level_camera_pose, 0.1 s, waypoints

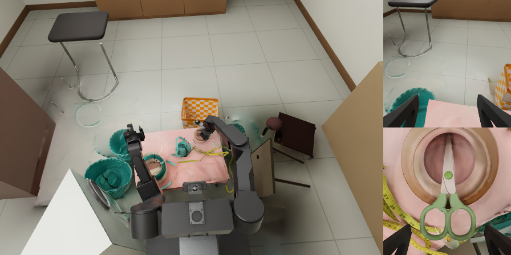R 82 1299 767, 0 100 -2, 58 1 81, 80. L -370 1074 688, -23 29 93, 97 0 24, 63. Camera 1383, -2 84 54, 100 3 0
R521825442500600498558501581080 L407769422477529593597500524063

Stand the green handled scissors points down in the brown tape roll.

R522813441499600499557502582080 L407769422477530593597500524064
